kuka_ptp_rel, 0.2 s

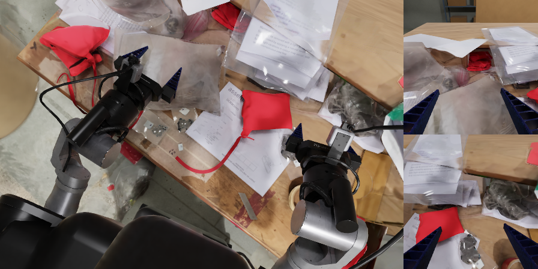R joints -10 -8 -7 -137 -15 86 -92, 438 -224 191, 80 12 -59, 14 -99 -1, 103. L joints 11 10 0 -133 17 39 96, 444 215 196, 95 -15 -26, -16 -99 1, 103. Camera 198 -7 984, 14 6 -99, 41 -91 0

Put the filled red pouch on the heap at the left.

L: PTP_REL {A1 0.42, A2 1.90, A3 -1.39, A4 0.39, A5 0.24, A6 -1.62, A7 2.01}
